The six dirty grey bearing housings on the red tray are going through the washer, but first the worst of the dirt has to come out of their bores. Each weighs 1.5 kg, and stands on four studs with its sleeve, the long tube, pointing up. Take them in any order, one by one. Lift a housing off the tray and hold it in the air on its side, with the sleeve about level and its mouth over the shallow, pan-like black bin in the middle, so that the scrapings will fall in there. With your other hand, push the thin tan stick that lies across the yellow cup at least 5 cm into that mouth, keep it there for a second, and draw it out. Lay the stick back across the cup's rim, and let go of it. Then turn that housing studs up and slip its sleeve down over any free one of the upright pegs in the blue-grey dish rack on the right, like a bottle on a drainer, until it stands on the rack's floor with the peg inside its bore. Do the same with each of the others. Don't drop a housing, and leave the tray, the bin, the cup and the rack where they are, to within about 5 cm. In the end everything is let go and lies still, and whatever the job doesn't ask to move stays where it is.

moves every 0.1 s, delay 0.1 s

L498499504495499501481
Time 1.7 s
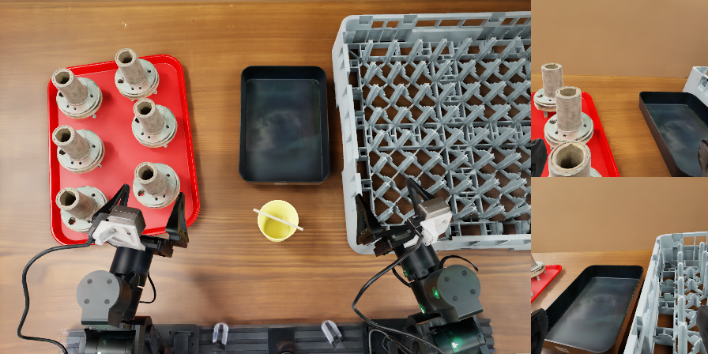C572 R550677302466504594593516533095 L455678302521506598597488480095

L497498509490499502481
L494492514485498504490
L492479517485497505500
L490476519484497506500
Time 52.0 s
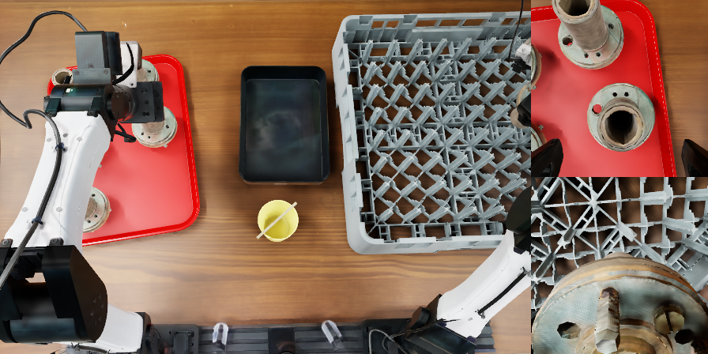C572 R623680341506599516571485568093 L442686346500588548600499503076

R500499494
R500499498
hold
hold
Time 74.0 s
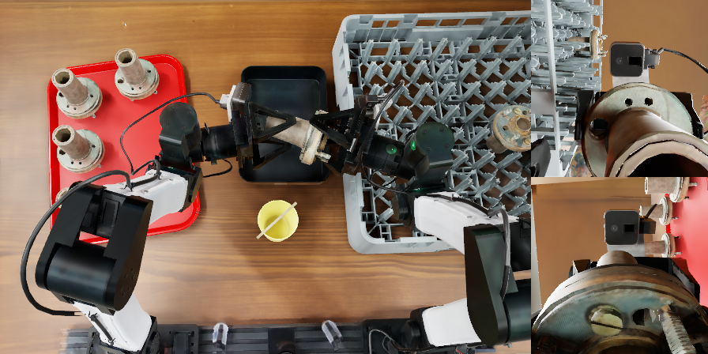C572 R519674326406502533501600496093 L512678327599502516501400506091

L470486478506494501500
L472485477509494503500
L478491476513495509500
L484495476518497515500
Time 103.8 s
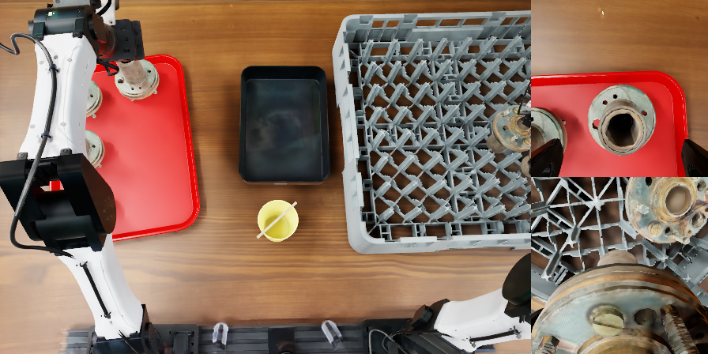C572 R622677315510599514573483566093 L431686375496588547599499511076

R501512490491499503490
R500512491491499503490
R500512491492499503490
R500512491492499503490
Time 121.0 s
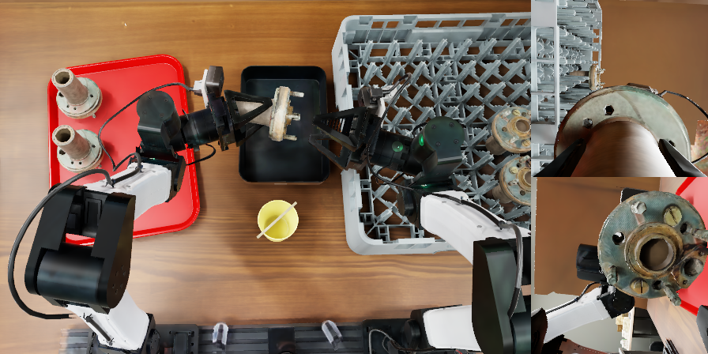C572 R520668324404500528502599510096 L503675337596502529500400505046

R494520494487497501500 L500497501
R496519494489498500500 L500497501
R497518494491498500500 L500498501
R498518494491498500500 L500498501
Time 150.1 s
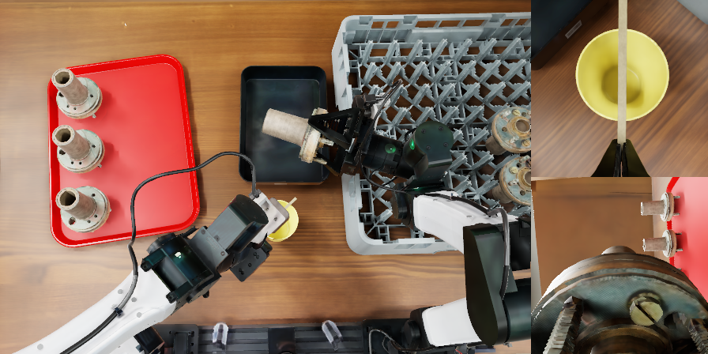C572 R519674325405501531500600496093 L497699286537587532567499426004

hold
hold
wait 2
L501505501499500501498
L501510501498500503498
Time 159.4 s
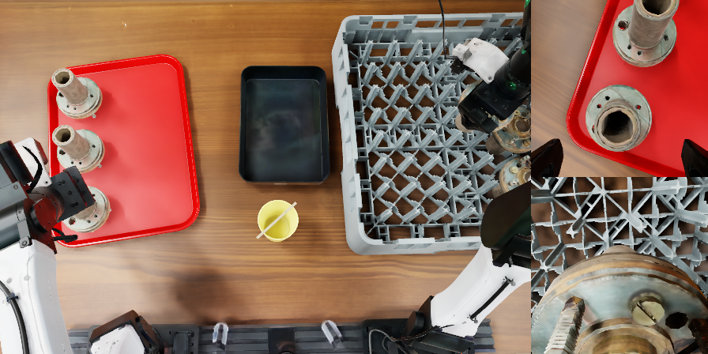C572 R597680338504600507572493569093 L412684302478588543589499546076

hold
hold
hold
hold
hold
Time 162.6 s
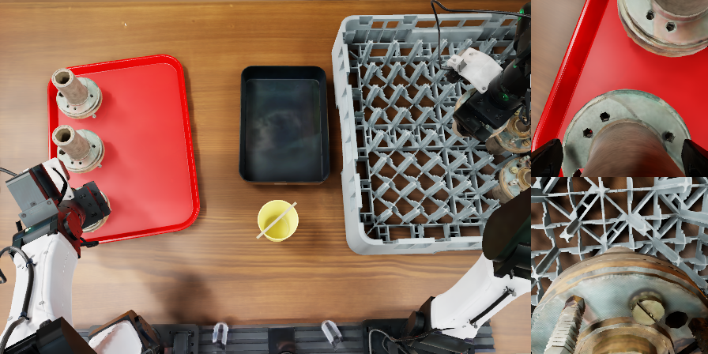C572 R597685338505599511572489569093 L409712304477587543588500547076

R498571494485501504490
R498571493485501504490
R498571493485501504490
R498571493485501504490
R498571493485501504490
R498571493484501504490
R498571493484501504490
R499571493484501503490
R499571493484501503490
R500500500500500500490
hold
R500503502
R501503502
R501503502
R501503502
R500503502
R500503502
R500503502
R500499501501500500490
R500494501502500499490
R500491500503500499490
R499488499504500499490
R498488497503500499490
R498489495502500499490
R497489493501500500490
R496488491
R496488492
R496488492
R496488492
R496488492
R497488493
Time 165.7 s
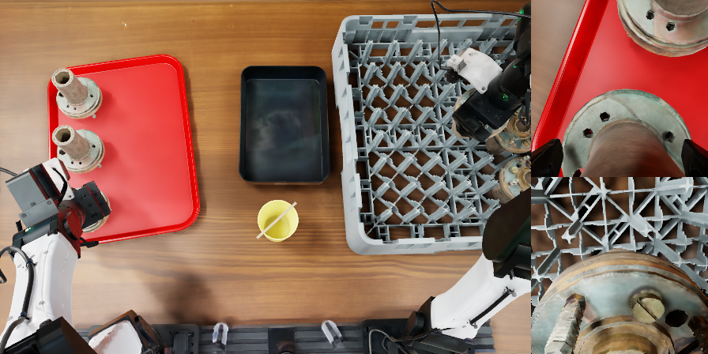C572 R597685338504599510572490569093 L409712304477587543588500547076

R498488494
R498489495
R498491495
R499496496
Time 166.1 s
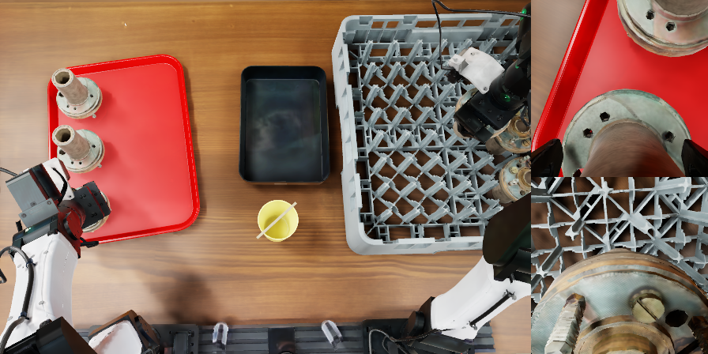C572 R597682337505599512572488569093 L409712304477587543588500547076

R499502497
R499507498497500501490
R499508499497500501490
R500506500
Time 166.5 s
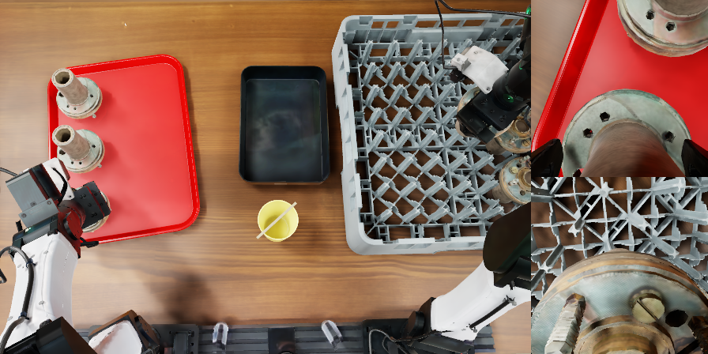C572 R597680336505599513572487568093 L409712304477587543588500547076

R501506501
R501506501
R500506501
R500505502
R500505502
R500509503498500500490
R500513504497499500490
R500517504495500501490
R500519503494500501490
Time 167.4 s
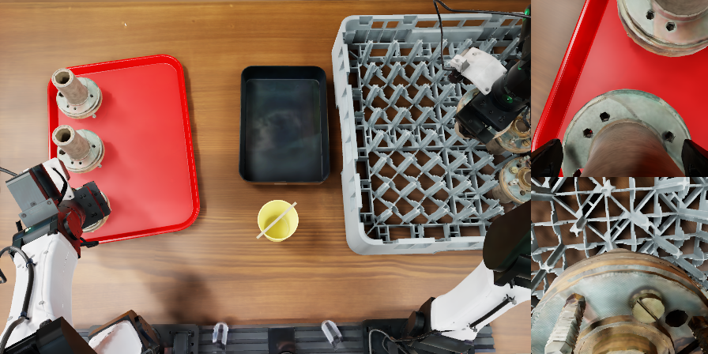C572 R597682336504599512572489569093 L409712304477587543588500547076

R500519503494500501490
R500517503495500501490
R500516502496500501490
R500516502496499501490
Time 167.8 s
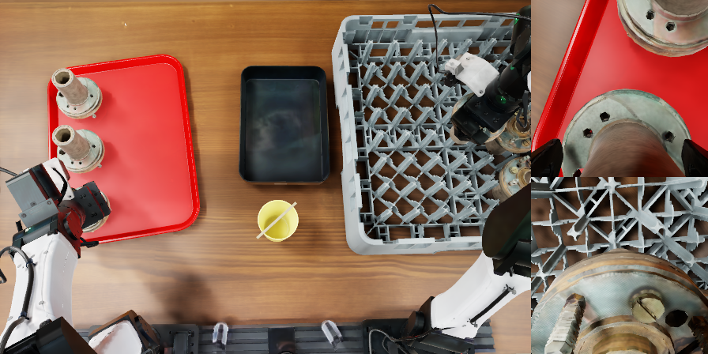C572 R597687337503600506572493569093 L409712304477587543588500547076

R500517502495499501490
R499520501493500502490
R499524500494500502490
R500525500496500502490
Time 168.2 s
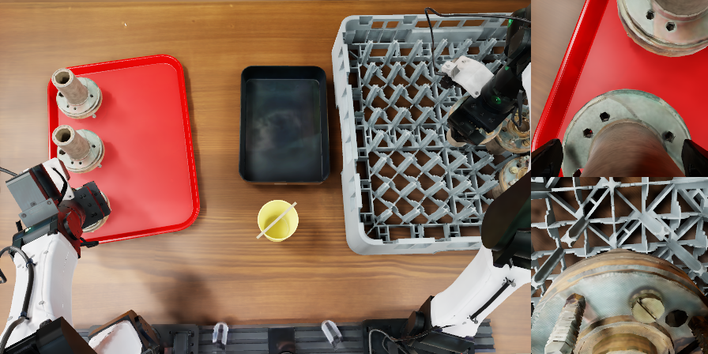C572 R597692337502600502572497569093 L409712304477587543588500547076

R500523500497500502490
R499523497497500502490
R498522495496500502490
R498520495496500502490
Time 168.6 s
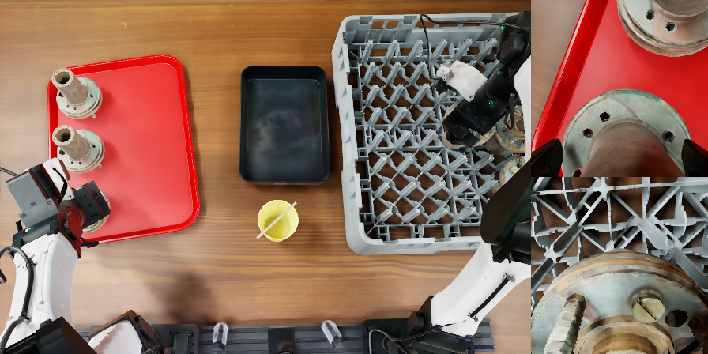C572 R597698339502600502572497569093 L409712304477587543588500547076

R498516495496500502490
R498515497497500502490
R499515497497500502490
R499516496497500503490
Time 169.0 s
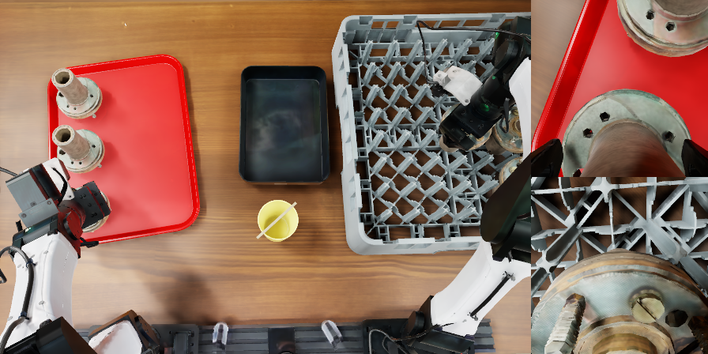C572 R597701338502600502572498569093 L409712304477587543588500547076

R498516495497500503490
R498513495497500503490
R498509495497500503490
R499507496497500502490
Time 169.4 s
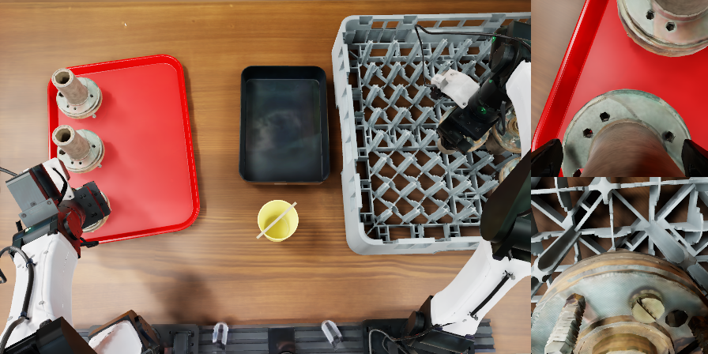C572 R597704338502600501572498569093 L409712304477587543588500547076

R499507496497500502490
R499507496497500502490
R499507496497500502490
R499507496497500502490
R499507497497500502490
R499507498
R499506498
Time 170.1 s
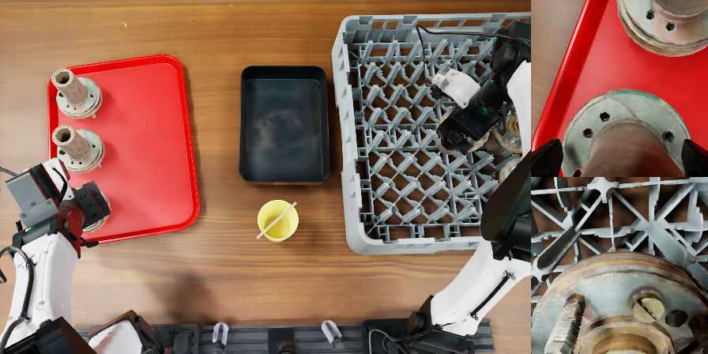C572 R597704338501600502573498569093 L409712304477587543588500547076

R498506498
R499506498
R499506498
R499506498
R499506498
R499506498
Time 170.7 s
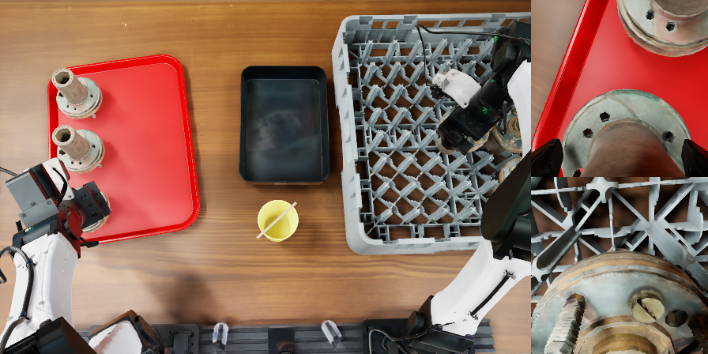C572 R597704338500600501573499569093 L409712304477587543588500547076

R499506498
R499505498
R499505498
R499505498
R499505498
R499505498
R499505498
R499505498499500501514 L500500500500500500460
R499505498 L500500500500500500460
R499505498 L500500500500500500460
L498500499500499501460
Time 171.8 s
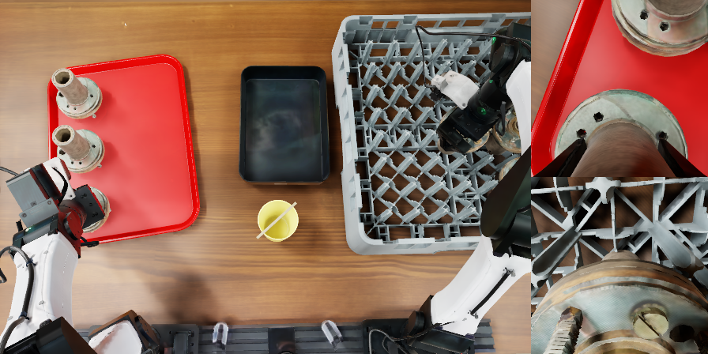C572 R597706338500600499573501569094 L410712304479587544589499547046

R499493499 L499500499500499501460
R499493499 L499500499500500501460
R500485501504500499500 L499490499502500502490
R500475502507500498500 L498480499505500504490
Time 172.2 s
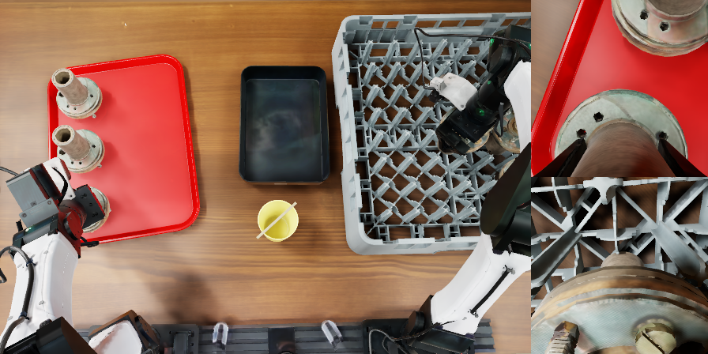C572 R597707338499600498572502569094 L410712304479587544589499547046

R501463503510500497500 L500462501511500507490
R501452504513500496500 L501444504517500510490
R501442503516500495500 L508436514519501504490
R500439502517500495500 L514433524520503498490
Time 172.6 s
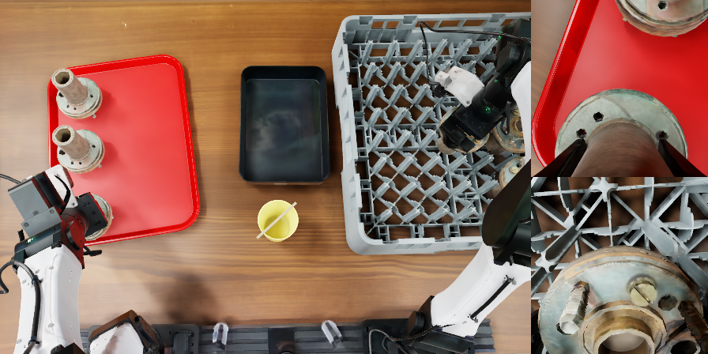C572 R597699338501600506572495569094 L413710300478588543589499546046

R494448500516503499500 L523435534520504490490
R494466499511503500500 L515438537520503492490
R495483498506503501500 L505436541524502498490
R497493500503502501500 L495438541524501502490
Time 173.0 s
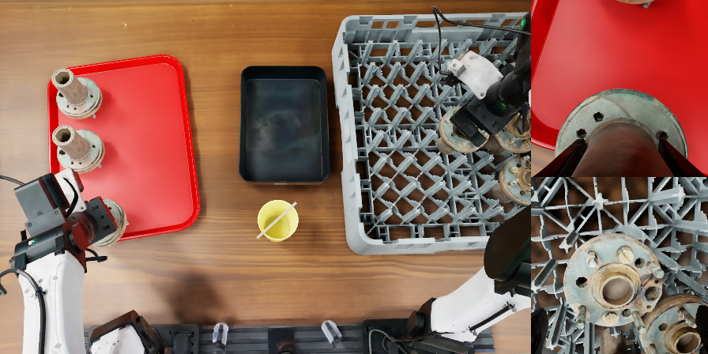C572 R596686338503598519573484567094 L421707298489591541589490545046

R492486500506505503500 L506437541522502497490
R493484501506505502500 L507439539521503497490
R495484501506504501500 L505439539522503498490
R497486502506503501500 L503443537521502499490
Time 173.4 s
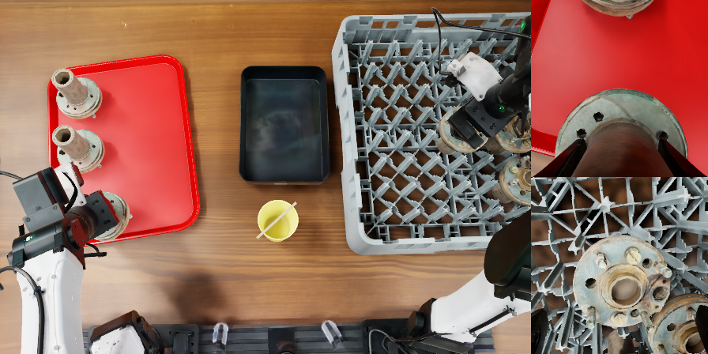C572 R595685337501598521575486565094 L423705300493590543588486544046

R488487500507507506500 L514441538520504493490
R478485498509511511500 L526436542521506486490
R481485499508510510500 L523437543522505488490
R487485501507507506500 L515441540522504492490
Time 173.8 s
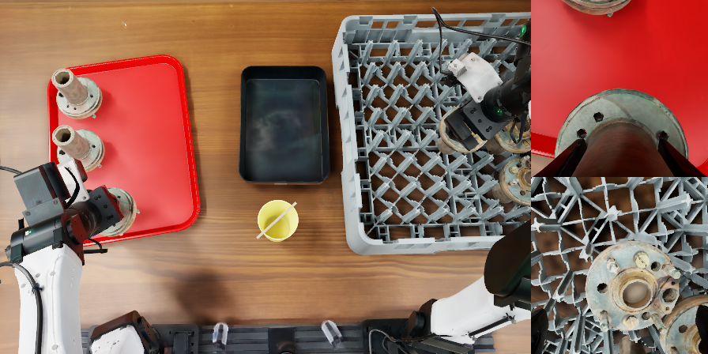C572 R592684336496597524579488560094 L427702302500590544588479543046

R491489503505505504500 L509445535520503494490
R483489500505507508500 L519443536520504489490
R474487499507510513500 L532438541520506483490
R477485500507508511500 L529437540521507484490
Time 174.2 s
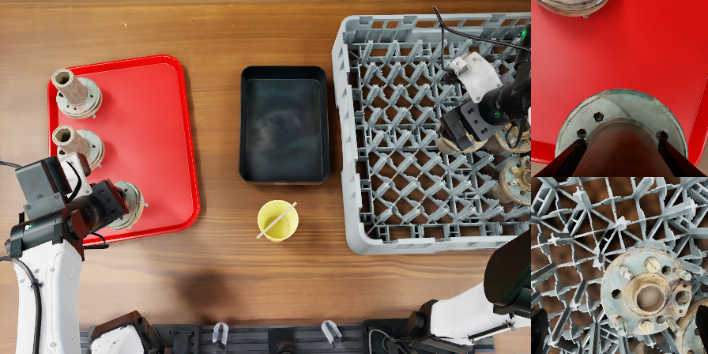C572 R589683335491596527584492554094 L431701304507589545586472542046

R485486501506506508500 L522439537521506488490
R491488503505504505500 L515443533520504491490
R483489500505506509500 L525442534520505486490
R474486499506509514500 L539438538520508479490
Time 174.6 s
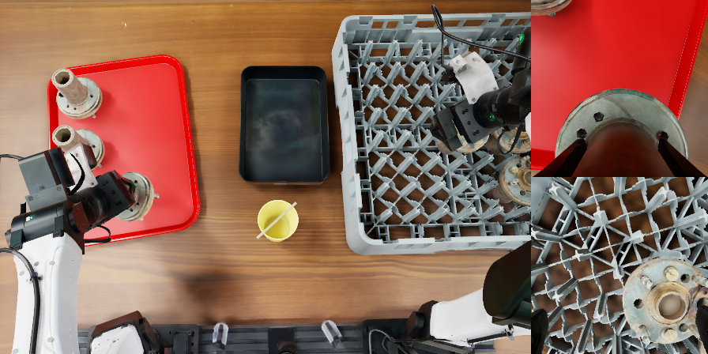C572 R584682335485594531587498549094 L435698307515587547584464541046

R477486499506508512500 L536438537520508481490
R484486501505506508500 L528438534521507485490
R490489501503504506500 L520440531521505488490
R483489500504506510500 L529438534521506483490
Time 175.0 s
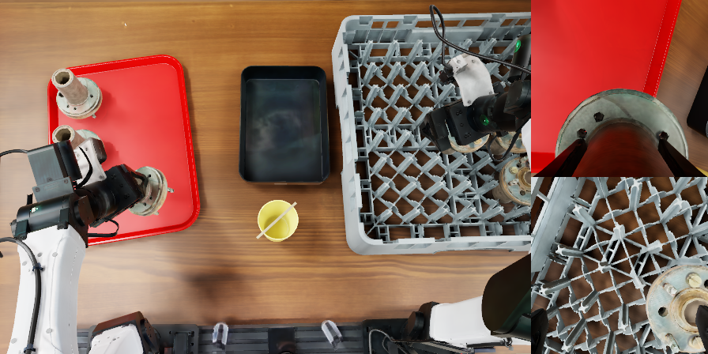C572 R580681334478591535590505544094 L441697309525585547580455539046

R484489500504505509500 L528438534521507484490
R487489500504503506500 L526439532521507485490
R482486500505505510500 L534435534521509481490
R484488500504504509500 L530436533521508483490
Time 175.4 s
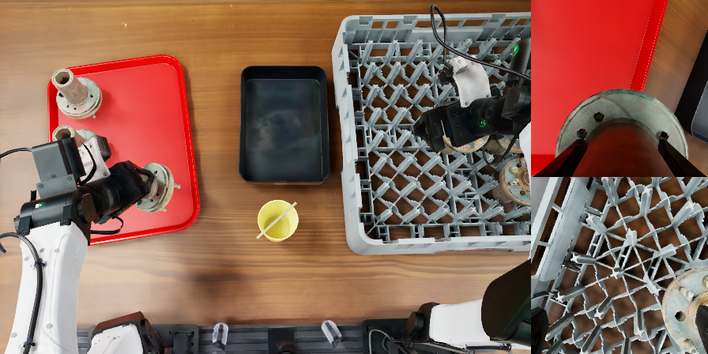C572 R577680334473589537591511540094 L445697311530583547577450539046

R487488500503503507500 L527437531521508484490
R492489502503502503500 L522437527521507487490
R493490501503502502500 L520438527521506488490
R483489499503504509500 L533435532521509482490
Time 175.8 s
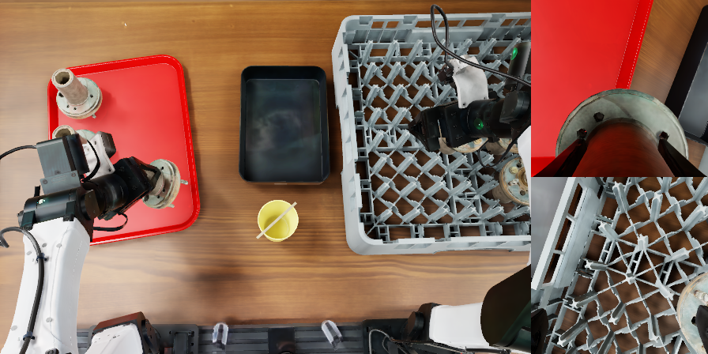C572 R574680333468587539591516538094 L448696312535581547575445538046

R484489500504503508500 L533435531521509482490
R487489500503503507500 L531436528520509483490
R482487499503504511500 L539433529520510478490
R484488499503503509500 L534434529521510480490
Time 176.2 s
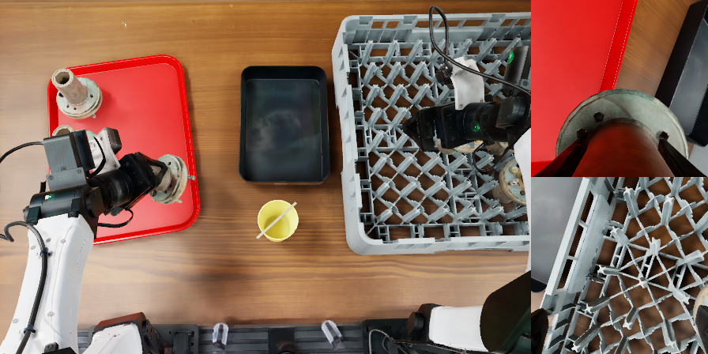C572 R571679333464584540591522535094 L451695315540578548572441536046

R487488499503502507500 L531435526520509481490
R491489501503502504500 L527436521519509483490
R483489500503503510500 L538434526519512478490
R484489500503503509500 L537434526520512479490
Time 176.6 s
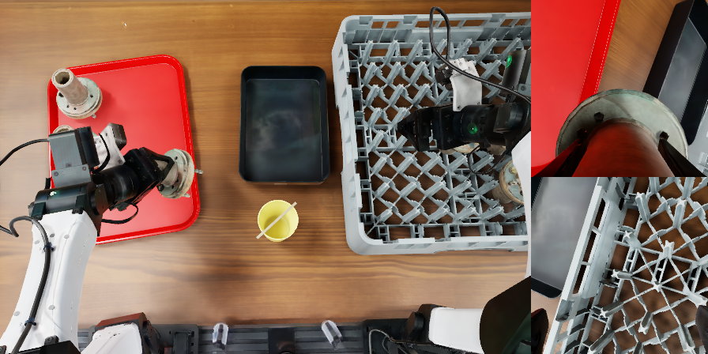C572 R568679332459581542590528533094 L455695317545575549568436535046

R487489499502502507500 L534435522519511481490
R492489500502501504500 L527434517518510483490
R485488499502503509500 L537432522519512478490
R485489499502503508500 L536432522519512479490
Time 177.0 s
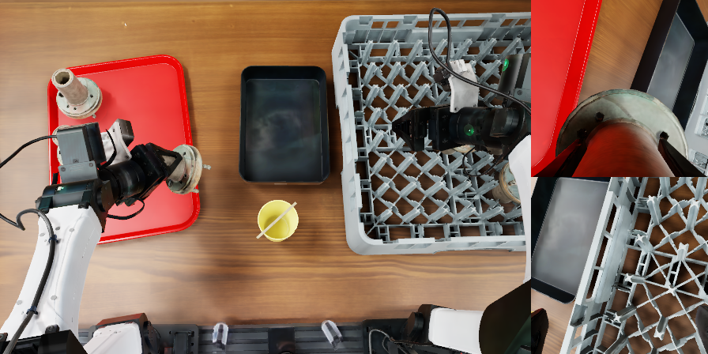C572 R566678332455578543589534531094 L458694319550572549565432534046

R488489499502502507500 L534433519519512480490
R493490500502501504500 L528435513517511482490
R493491501503501503500 L526435514518511483490
R485490499502502510500 L539434520518514477490
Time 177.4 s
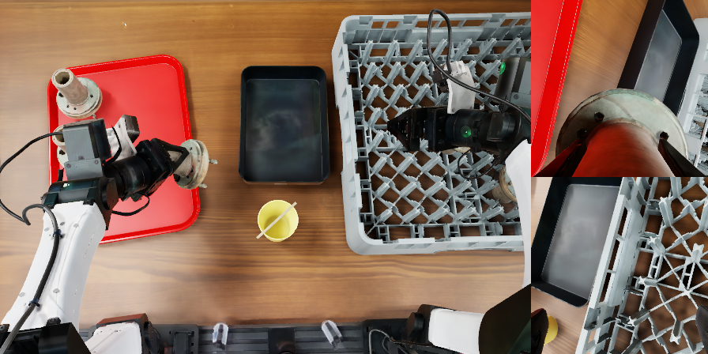C572 R563678332451576544587539529094 L462693321554568549562428532046

R485489499502502509500 L539434519519514478490
R487489498501501507500 L536435514517514479490
R482487498502502511500 L543434512516516475490
R485488499502502509500 L539435513516515477490
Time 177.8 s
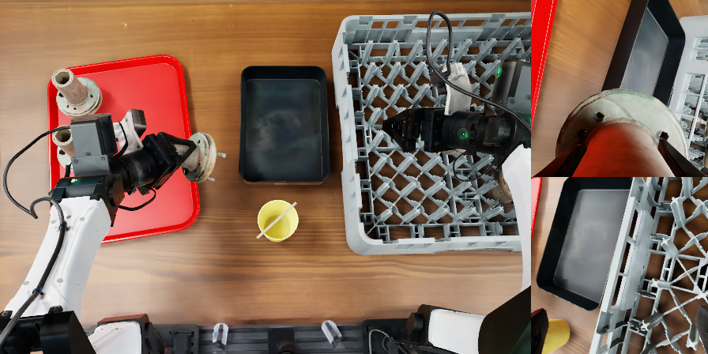C572 R560677331447572545585545528094 L466693324559563550558424529046

R487490497501502507500 L535437509515514479490
R491490499501501505500 L530438503513514480490
R483489498501502511500 L541437509515516475490
R484489499501501510500 L539438509516516476490
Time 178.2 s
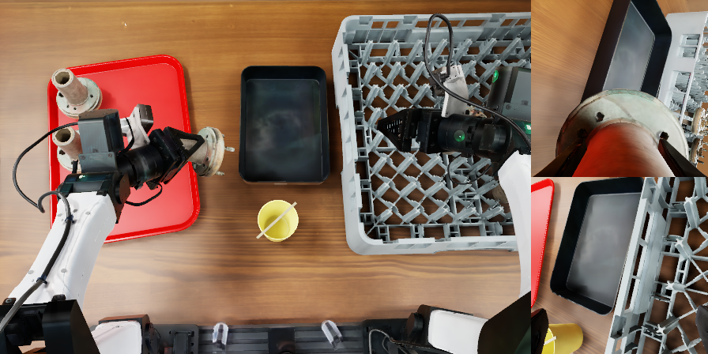C572 R558677331443568546582551526094 L470692327564558550553419527046

R478489495499501515500 L550438508514519472490
R481489496500501513500 L545442499510519474490
R476489494498501517500 L552443502511521471490
R472488494497501520500 L556442501510522468490
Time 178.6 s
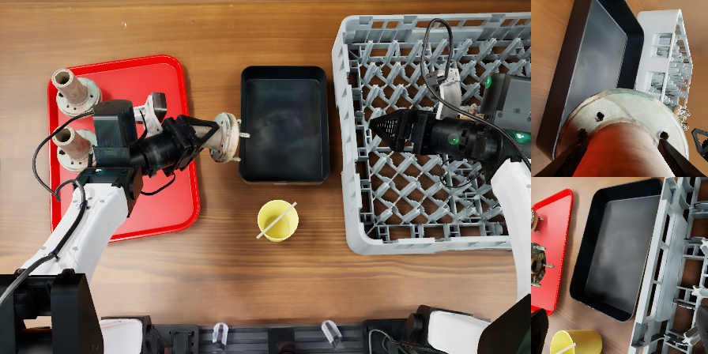C572 R553677330436561547576560525094 L478690333572547551543412520046

R477488494497501516500 L546443498510520472490
R483489494496500512500 L536446489505519477490
R481488495497500514500 L538448490506521476490
R475489495497499519500 L547445498510522473490
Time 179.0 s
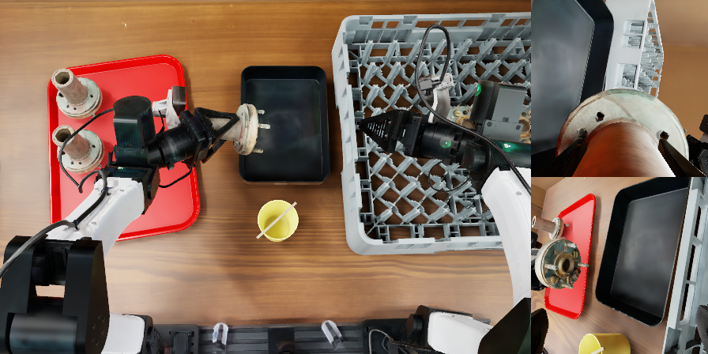C572 R548676329428552546566571522094 L487688336582532548528405516046

R477491492495499517500 L543446496509521476490
R474492490492498520500 L539450490504521479490
R471490491492498522500 L535449492506520481490
R467491489489496525500 L525446495510517484490
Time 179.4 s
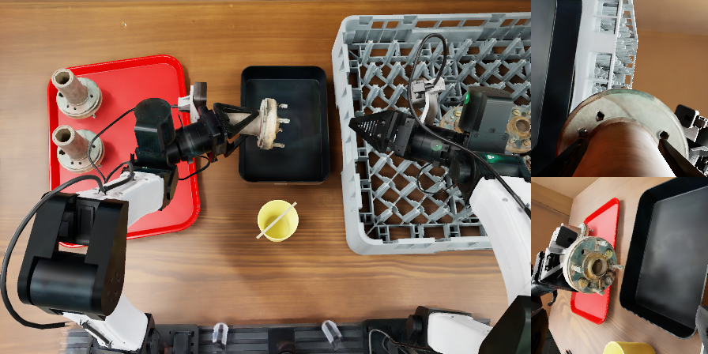C572 R541676329420540545554581522094 L498688338590516541512402513046

R467493486485495526500 L517446495510514489490
R467495486482494526500 L511444497512512492490
R467500486478493525500 L509440499516510493490
R476505489478494518500 L509440499517510493490
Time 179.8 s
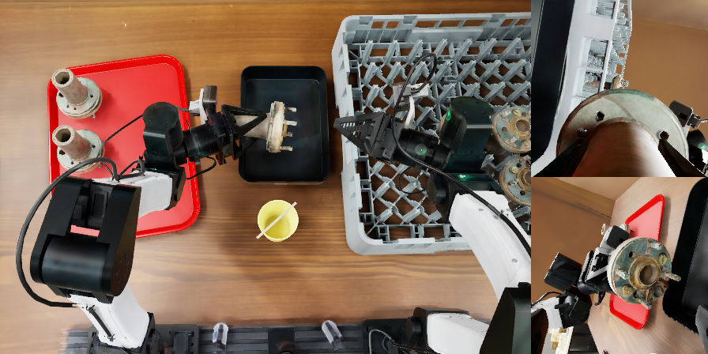C572 R531672327411519540531592525094 L501689337592512537506402518046

R480507491477495515500 L509440499517510494490
R482504494483495513500 L509444500516509495490
R481504495484495512500 L507452499515507496490
R483506495483496510500 L504461497512505497490
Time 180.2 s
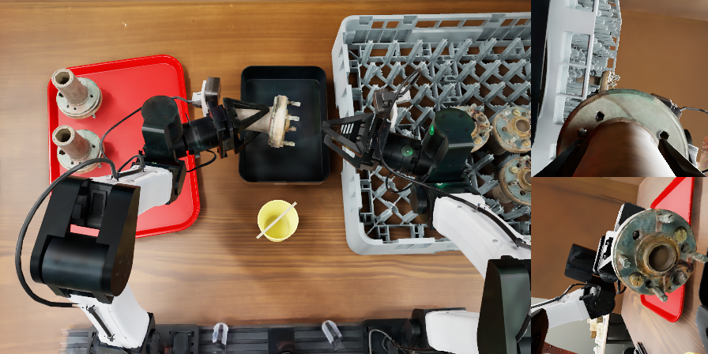C572 R525673325406509533515598515094 L502683338594507533503401513046

R488504497486497507500 L502472497508503498490
R490503498488498506500 L501484499505501499490
R490502499491498505500 L500496503
R489503498491497505500 L498503505499496500490
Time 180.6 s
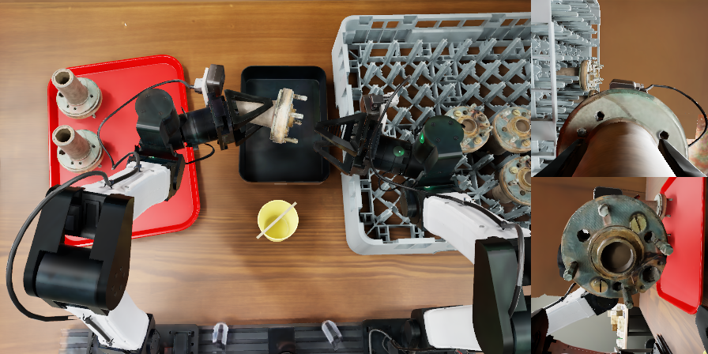C572 R521674324404505529507600506094 L504674336596501527500400502046

R488503498492497505500 L498505506498496501490
R490503499492498505500 L498505506498496501490
R493503500493499503500 L498504506499496500490
R495503501494500502500 L498503504500497500490
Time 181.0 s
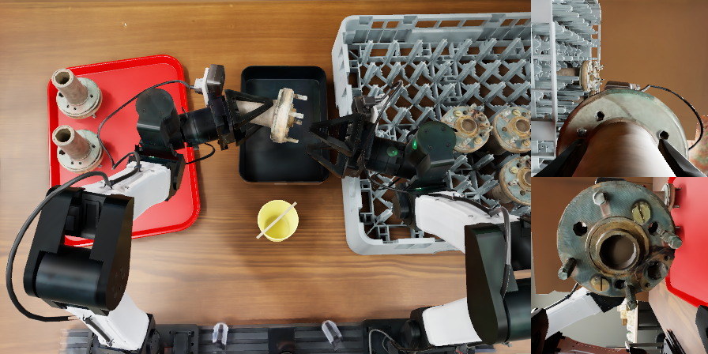C572 R519674323403501526502600501094 L503674337596502528501400504046

R496501501497500501500 L499503502
R496501501 L499504501
R497501502 L500504500
R497501502 L500504499
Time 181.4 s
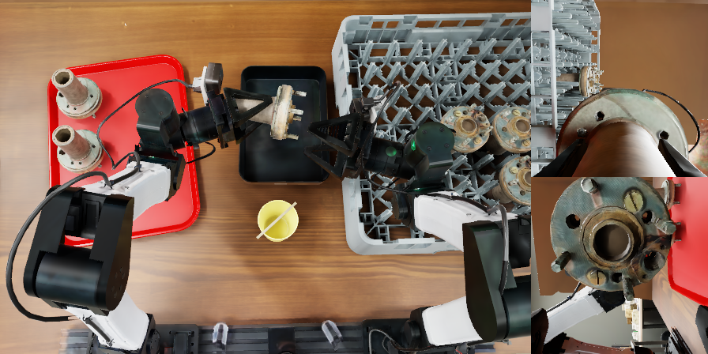C572 R518674323403501525501600499094 L503674338595501530500400503046

R498501502 L500504499
R499499502 L500504499
R500499502 L500504499
R500499502 L500504499
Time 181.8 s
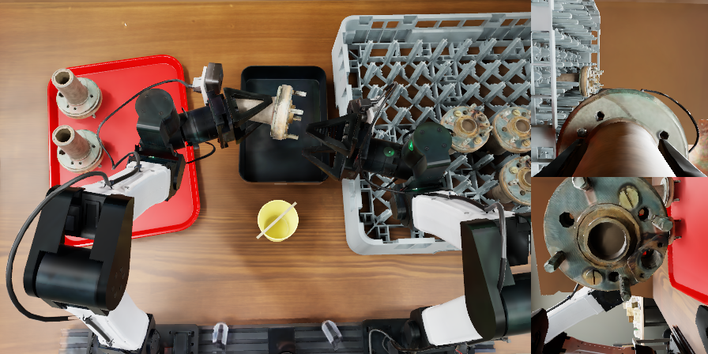C572 R518675322403501524501600497094 L503674338595501530500400503046

L500504499
L500504499
L500504499
L500504499
R500496501 L500504500
R500493501 L500504499
R500493501 L500504499
R500492501 L500504500
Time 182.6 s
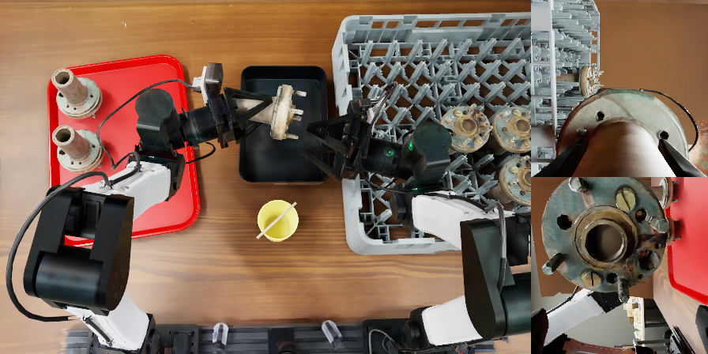C572 R518675323403502525501600496094 L503674338595501530500400502046

R500491501 L500504500
R500491500 L500504499
R500491501 L500503500
R500491501 L500503500
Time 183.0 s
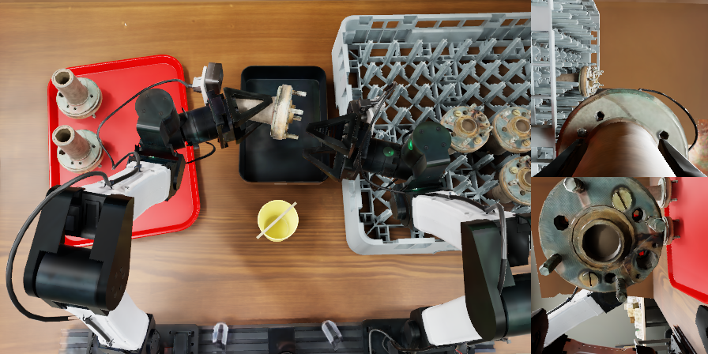C572 R518675322403502525501600496094 L503674338595501530500400502046

R500494501 L500503500
R500497500 L500503499
L500502499
hold
